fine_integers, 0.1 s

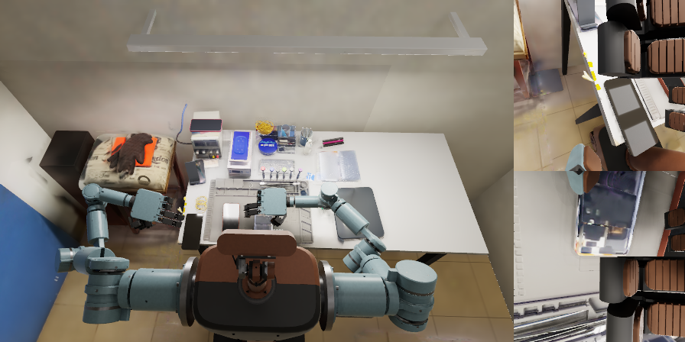R 392 -14 45, 15 -1 -99, -40 -91 -5, 91, tips -75 -58 118, -98 -160 117, -77 -176 113, -14 -82 62, 5 -92 53. L 324 378 130, 27 5 -96, 17 -99 0, 88, tips -76 64 114, -93 162 114, -70 177 111, -12 82 61, 8 92 53. Camera -177 -11 1271, 54 2 -84, 3 -100 -1
39195,-1391,4467,-30424,6473,-2336,9103,-7514,-5835,11796,-9830,-15971,11736,-7673,-17646,11305,-1413,-8156,6162,545,-9186,5285,32369,37845,12985,-30785,-2603,-4241,8806,-7589,6372,11436,-9258,16185,11437,-7012,17713,11085,-1198,8211,6092,834,9159,5274

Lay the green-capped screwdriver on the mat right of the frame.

41942,-97,5732,-29457,7704,-3899,9378,-7496,-5829,11796,-9813,-15939,11743,-7656,-17613,11315,-1412,-8154,6158,545,-9184,5279,32365,37849,12968,-30782,-2602,-4232,9075,-7533,6399,11411,-9255,16178,11438,-6977,17635,11105,-1199,8215,6100,834,9165,5291
